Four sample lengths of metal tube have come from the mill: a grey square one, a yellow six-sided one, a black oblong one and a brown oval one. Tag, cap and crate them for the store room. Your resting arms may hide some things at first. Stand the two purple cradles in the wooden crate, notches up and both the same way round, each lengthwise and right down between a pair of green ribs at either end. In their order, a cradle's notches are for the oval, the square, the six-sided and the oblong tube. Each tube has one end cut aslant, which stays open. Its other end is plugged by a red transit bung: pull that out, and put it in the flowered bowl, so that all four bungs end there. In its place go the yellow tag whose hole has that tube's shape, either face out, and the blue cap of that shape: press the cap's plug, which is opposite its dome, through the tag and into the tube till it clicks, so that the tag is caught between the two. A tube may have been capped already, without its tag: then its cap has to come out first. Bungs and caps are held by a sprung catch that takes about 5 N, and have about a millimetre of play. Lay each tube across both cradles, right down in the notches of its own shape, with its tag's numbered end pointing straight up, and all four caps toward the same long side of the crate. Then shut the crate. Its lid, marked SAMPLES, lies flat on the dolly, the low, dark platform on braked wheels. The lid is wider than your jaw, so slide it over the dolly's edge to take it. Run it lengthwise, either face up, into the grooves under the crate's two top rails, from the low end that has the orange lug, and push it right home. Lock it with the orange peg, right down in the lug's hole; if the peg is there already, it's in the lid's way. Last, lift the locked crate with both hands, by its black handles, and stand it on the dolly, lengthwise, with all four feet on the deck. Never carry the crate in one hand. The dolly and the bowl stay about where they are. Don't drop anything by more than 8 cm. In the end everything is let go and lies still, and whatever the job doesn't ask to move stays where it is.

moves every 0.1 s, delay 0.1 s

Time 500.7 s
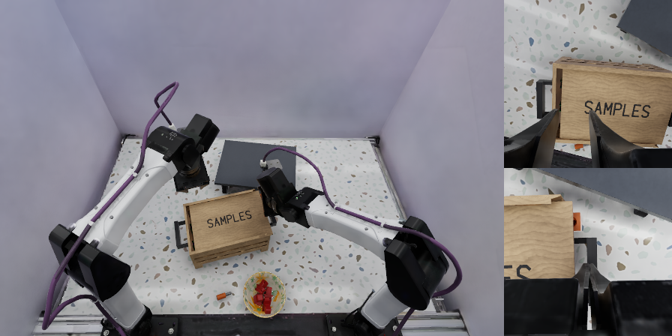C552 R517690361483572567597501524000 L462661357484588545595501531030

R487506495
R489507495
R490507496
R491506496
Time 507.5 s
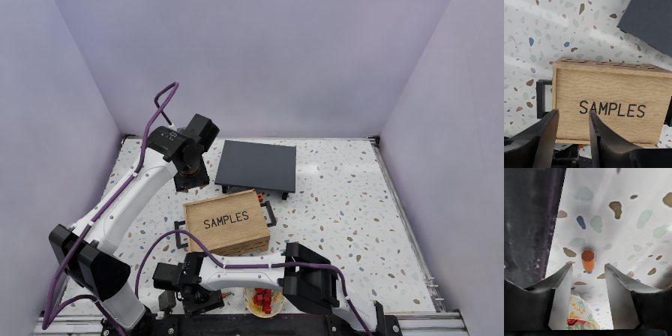C552 R478717297498600499467500594036 L462661357484588545595501531030

R499510501500501498500
R498507501
R499505501
R500502501
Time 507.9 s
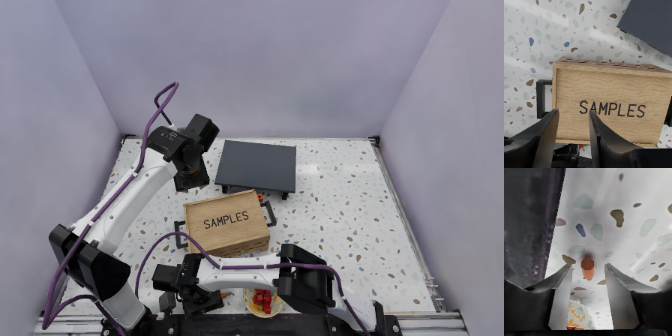C552 R478719297500600499467501594036 L462661357484588545595501531030

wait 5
R501502500
hold
hold
hold
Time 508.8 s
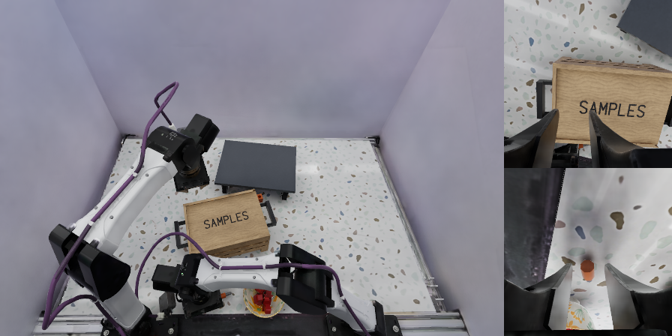C552 R478720297500600499467501594036 L462661357484588545595501531030

hold
R500500500500500500464
R500500501500500500464
R500500500500500500478
R500500500500500500488
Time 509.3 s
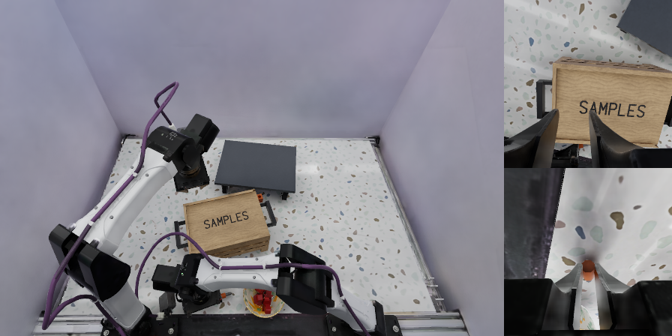C552 R478720297500600499467501594013 L462661357484588545595501531030

R500500500500500500488
R500500500500500500488
R500497501
R501495501
R501488502501500502490
R501482502501500504490
R503469505502502507490
R506457508503504511490
R514442515504510514490
R517433522506514517490
